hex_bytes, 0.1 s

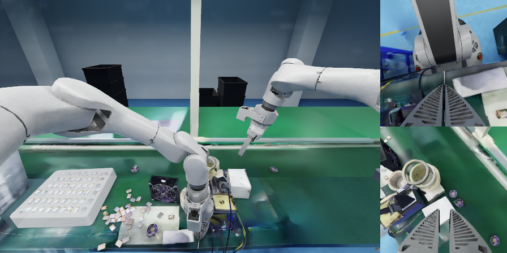R 247 434 593, -22 96 15, 57 0 82, 23. L 38 636 335, 5 99 -10, -98 7 19, 2. Base. Camera 652, 0 46 89, 100 0 0

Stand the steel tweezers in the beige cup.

800800800800800800CE281C81B7B17F87FA7FCFFF800800800
